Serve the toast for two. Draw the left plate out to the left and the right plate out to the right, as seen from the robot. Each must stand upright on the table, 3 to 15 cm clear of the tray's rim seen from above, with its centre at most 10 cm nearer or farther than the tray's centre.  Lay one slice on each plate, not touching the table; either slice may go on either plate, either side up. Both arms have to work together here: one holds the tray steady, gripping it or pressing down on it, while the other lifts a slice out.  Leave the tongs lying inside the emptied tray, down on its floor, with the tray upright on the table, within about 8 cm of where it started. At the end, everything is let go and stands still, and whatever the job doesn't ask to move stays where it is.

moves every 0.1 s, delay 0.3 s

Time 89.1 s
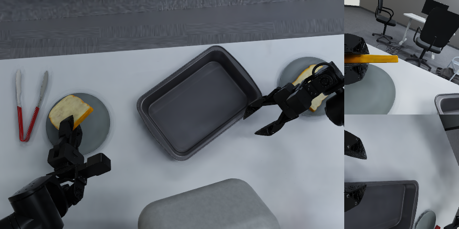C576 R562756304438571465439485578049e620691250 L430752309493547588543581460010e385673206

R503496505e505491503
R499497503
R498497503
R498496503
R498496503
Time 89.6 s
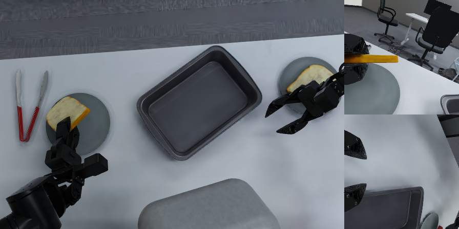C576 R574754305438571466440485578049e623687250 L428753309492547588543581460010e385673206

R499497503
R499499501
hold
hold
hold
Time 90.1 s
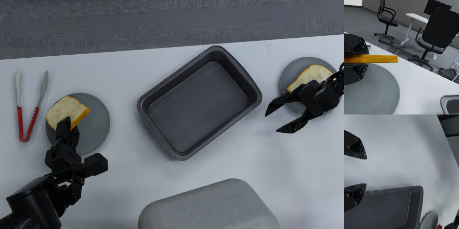C576 R573753305438571467440484579049e623687251 L428753309492547588543581460010e385673206

hold
L500507501
L500513501
L499516501
L499516501
L500513500499500499507
L501510499497500498507
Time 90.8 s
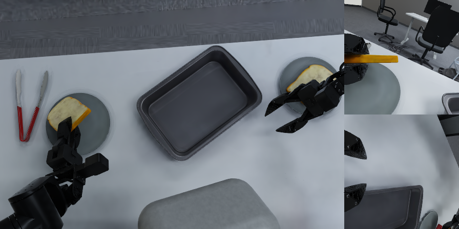C576 R573753305438571467440484579049e623686251 L428757309493548588543581460010e386675205

L501507499497500498518
L501507500498500497516
L502510499496500496524
L501512499495500495517
L502511500495500494522
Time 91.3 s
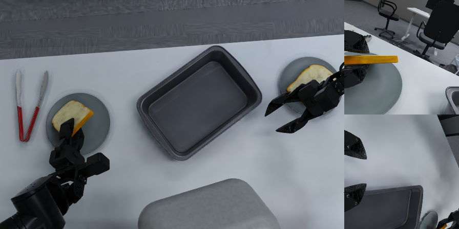C576 R573753305438571467440484579049e623686251 L429762309494550586545578457018e387678205

L501511500495500495515
L501511499495500496516
L502511499496499496510
L506507496497499497510
L509505492497500497506
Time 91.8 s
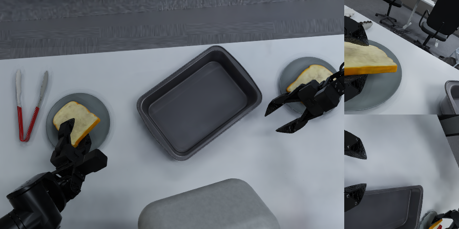C576 R573753305438571467440484579049e623686251 L431769308500559581553568450051e387678205

L512500488497500497506
L514496486498500498500
L514484487499500499507e498494494
L513476487499500500506
L508481493
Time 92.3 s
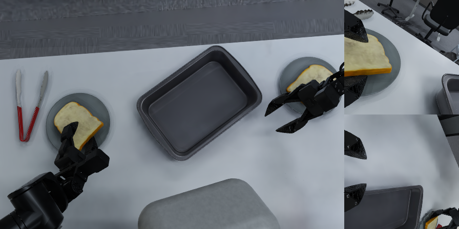C576 R573753305438571467440484579049e623686251 L435771304503563577557562447063e388679204

L503493498
L498500499
L498501499
L498501499
hold
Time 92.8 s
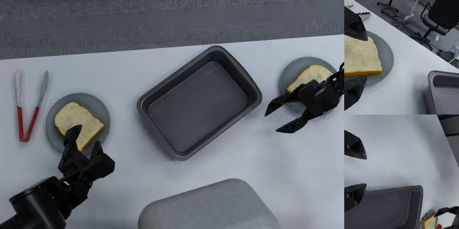C576 R573753305438571467440484579049e623686251 L440764301504564577558561446069e386676203

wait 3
L492497503499498498500
L485494506498495495500
L466491515496488490500
L451492521494483486500
L437491529494481484506
L433494529493479483506
L430498529492477483507e506515490
L432501529492477482500e506520501
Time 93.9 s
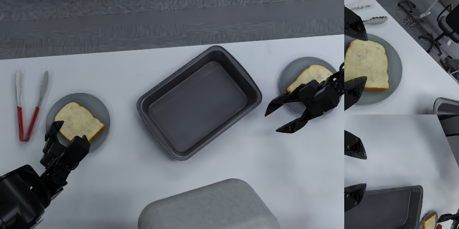C576 R573753305438571467440484579049e623686251 L426763305502570571577544454070e384669204

L438506529494478482500
L442511528494480484500
L462516517495486488500
L477513512497491493500
L494509504498496496500
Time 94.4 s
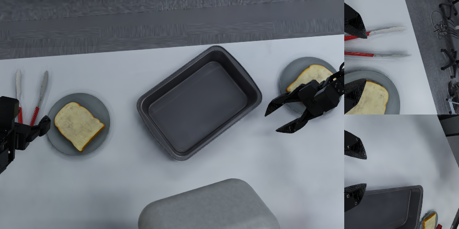C576 R573753305438571467440484579049e623686251 L397764316502579561597513480077e385672204

L500503502
L503499501
L502500500
hold
hold
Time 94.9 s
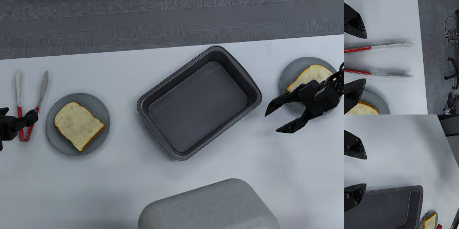C576 R573753305438571467440484579049e623686251 L385770320503582557600501494077e386676211

hold
L502512499
L503524498
L503526497
L502520499
L499509501
L499504501
L499500502
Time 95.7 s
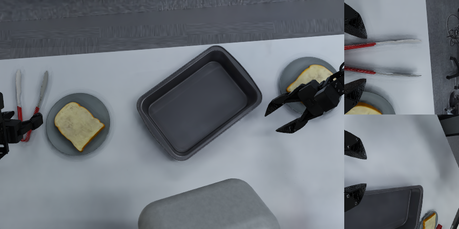C576 R573753305438571467440484579049e623686251 L387777319503582557600500494077e387680211

hold
hold
hold
L499499500501499500460
L499499500500499500460
L500500499500500500460
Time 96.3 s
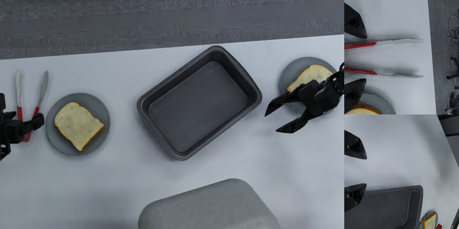C576 R573753305438571467440484579049e623686251 L387780320503582557600500494077e388682212

L500500500500500500460
L500501500500500500460
L500501499500500500469
L500501499500500500477
L500501499500500500477
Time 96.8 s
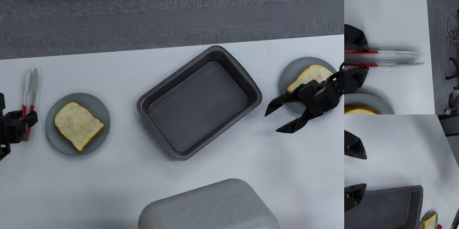C576 R573753305438571467440484579049e623686251 L387779320503582558600500495027e388681211

L500501499500500500477
L500489499
L501478499
L519466503500504501490
L538463505501508501490
L559466504501512500490
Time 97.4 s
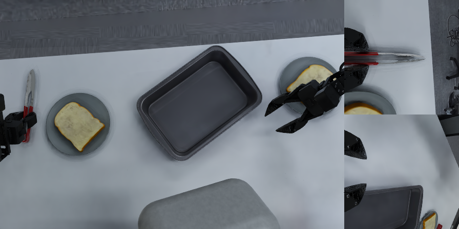C576 R573753305438571467440484579049e623686251 L387778319503582557600499495024e388680211

L567471503501513500490
L574476503501513500490e506514507
L576478504501513500490e510523512
L579480506502513498490
L578481507502513498490
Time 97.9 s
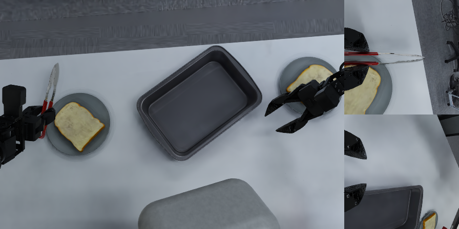C576 R573753305438571467440484579049e623686251 L411763319511583555598501479024e386675212

L579485504501512499490
L580486504501513499490
L581488505502513499490
L580489505502513499490e539533536
L582491503501513498490e542529538
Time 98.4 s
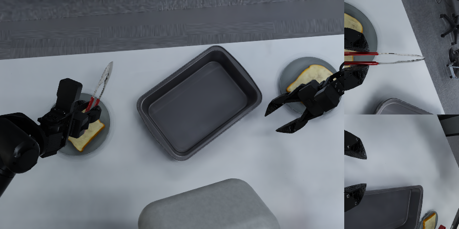C576 R573753305438571467440484579049e623686251 L448757320523583551591500459024e394688222

L580492504501512498490
L579497503501513499490
L579501502501513500490
L574506502500512500490
L571510501500512499490e536497534
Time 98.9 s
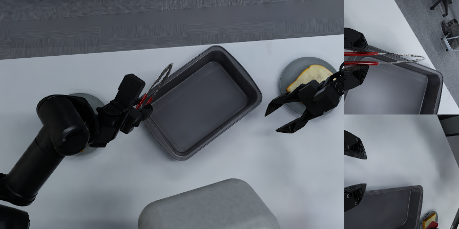C576 R573753305438571467440484579049e623686251 L487755321534582546580500440024e412702240

L549513501500509499490e520493524
L528514501501506501490
L510508502
L505500501
L501498503
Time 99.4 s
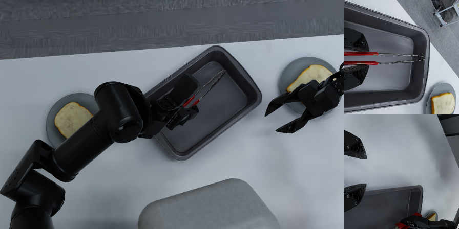C576 R573753305438571467440484579049e623686251 L518760322543582538567500426024e429704254

L500498503
L500498503
L500497503
L500498502
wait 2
L500514501
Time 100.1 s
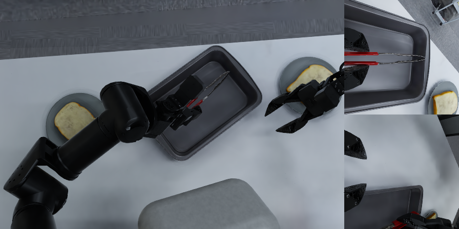C576 R573753305438571467440484579049e623686251 L520761322542582538566501425024e430704255

L500530501
L498540496
L498539494
L499530495
L499524495
L500513496
L500506496
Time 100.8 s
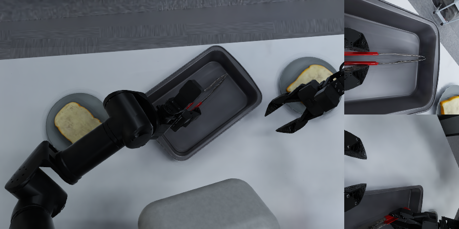C576 R573753305438571467440484579049e623686251 L520774323543581539567501425024e430705254

L501501498
L501501498
L501501498
L501501498
L501501498
L501501498
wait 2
L500500500500499500514
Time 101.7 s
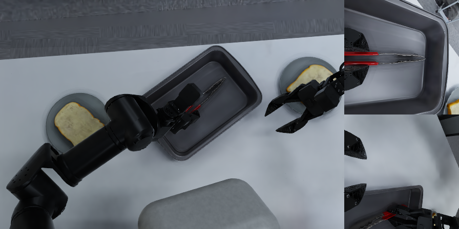C576 R573753305438571467440484579049e623686251 L520778323542582539566501425024e430705253

L500499500
L500498500500500500526
L500498501500500500519
L499498501500500500537
L499498501500500500529
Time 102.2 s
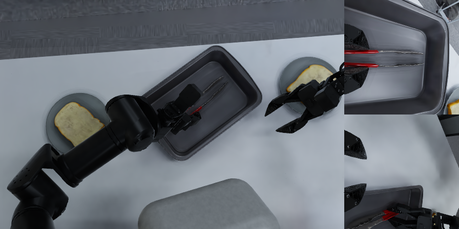C576 R573753305438571467440484579049e623686251 L520778322542582539567501426035e430705253

L499483501500500500520
L498470501500500500508
L497460505502499498500
L493461505503499497500
L472463504507499492500
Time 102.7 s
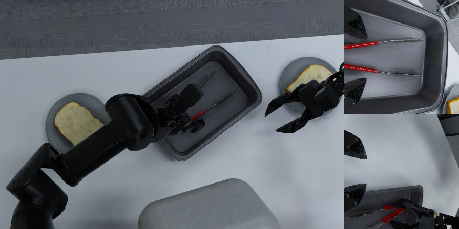C576 R573753305438571467440484579049e623686251 L520774321543582537566500425075e429705252

L453465502511499488500
L437475500512499489500e429478447
L440479497511500489500e439473444
L454489496507499492500
L467497498504499496500
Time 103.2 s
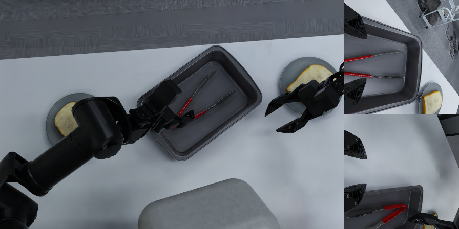C576 R573753305438571467440484579049e623686251 L509755323554570547566499425075e413700245

L485500498
L492502500
L498501501
L498500501
L498500501
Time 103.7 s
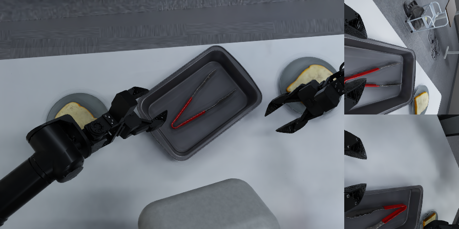C576 R573753305438571467440484579049e623686251 L494750322561559553566500425075e397691229

L498500501
hold
hold
hold
hold
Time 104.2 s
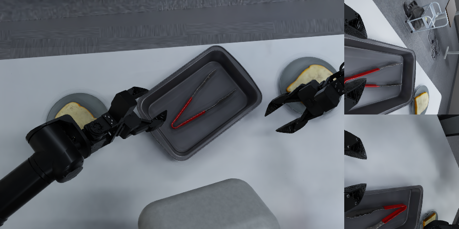C576 R573753305438571467440484579049e623686251 L493750322561559554566500425075e396691229

hold
hold
hold
hold
hold
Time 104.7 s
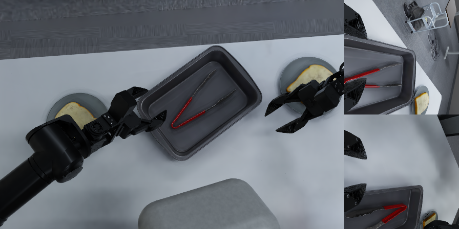C576 R573753305438571467440484579049e623686251 L493750322560559554567500425075e396691229

hold
hold
hold
hold
hold
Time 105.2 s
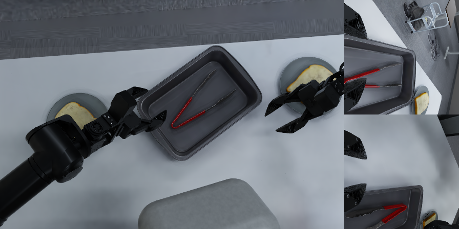C576 R573753305438571467440484579049e623686251 L493750322560559554567500425075e396691229

done
